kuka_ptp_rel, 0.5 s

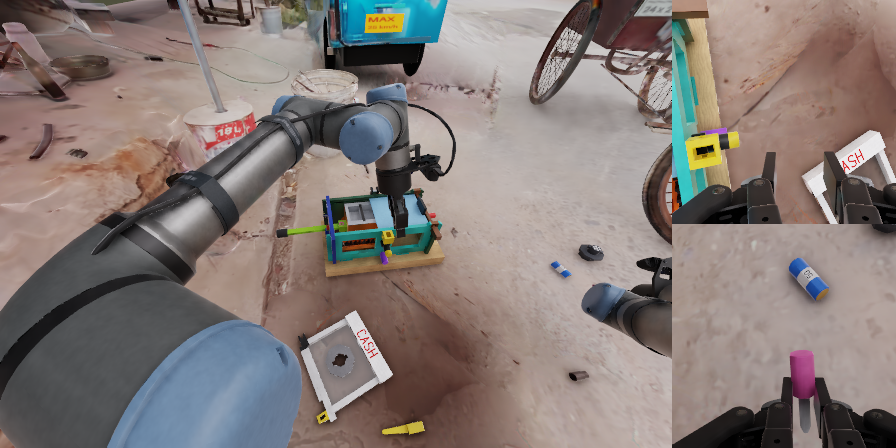R joints -126 -104 -123 -16 104 -20, 421 -699 106, 49 -7 -87, -23 -97 -5, 16. L joints -112 -114 -66 -100 73 64, 491 -123 288, -27 -22 -94, -96 -4 28, 34. Camera 94 4 750, 66 6 -75, 6 -100 -3

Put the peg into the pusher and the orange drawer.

R: PTP_REL {A1 11.84, A2 4.28, A3 -8.20, A4 12.82, A5 4.46, A6 3.28}
R: GRIP(0.0)
L: PTP_REL {A1 -5.86, A2 -2.04, A3 4.94, A4 -7.47, A5 -1.93, A6 -2.62}
L: GRIP(33.6)
